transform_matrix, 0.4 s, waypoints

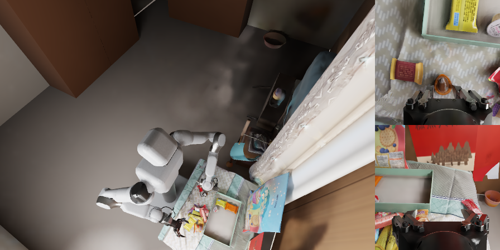R 302 -214 163, 81 10 -57, 13 -99 1, 88. L 289 123 18, 0 -1 -100, 23 -97 1, 36. Camera 367 -347 1858, -25 47 -84, 88 47 0
right matrix: 0.568 0.134 0.812 0.302 0.084 -0.991 0.104 -0.214 0.819 0.009 -0.574 0.163; gripper: 0.088
left matrix: 0.973 0.229 -0.001 0.289 0.229 -0.973 -0.007 0.123 -0.002 0.007 -1.000 0.018; gripper: 0.036

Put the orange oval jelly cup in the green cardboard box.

left matrix: 0.973 0.230 -0.001 0.295 0.230 -0.973 -0.007 0.121 -0.003 0.007 -1.000 0.082; gripper: 0.034
